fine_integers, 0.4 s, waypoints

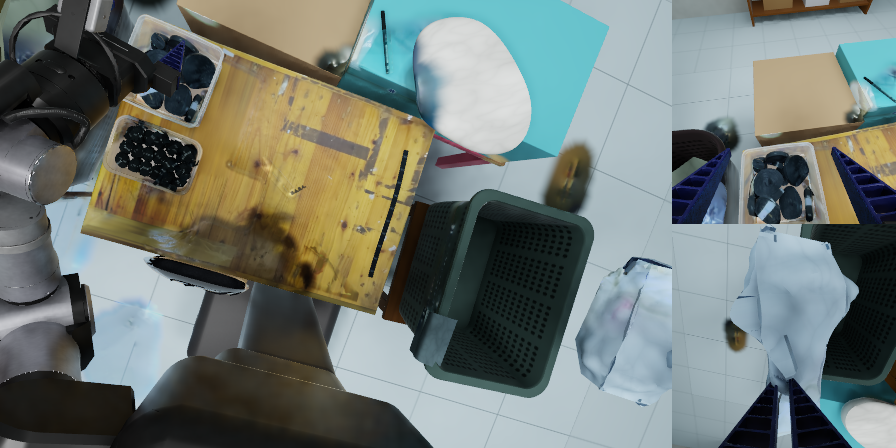R 235 -675 306, 2 -9 -100, -17 98 -9, 13. L 446 346 256, 80 -12 -58, -16 -99 -2, 103. Camera 286 99 871, -4 -17 -98, 31 -94 15
23500,-67487,30604,-2735,31109,-1375,1252,44567,34573,25642,27397,-2342,14075,10340

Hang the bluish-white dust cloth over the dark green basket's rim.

22047,-69568,30382,-2196,31269,-1598,0,44591,34554,25615,27397,-2350,14075,10340
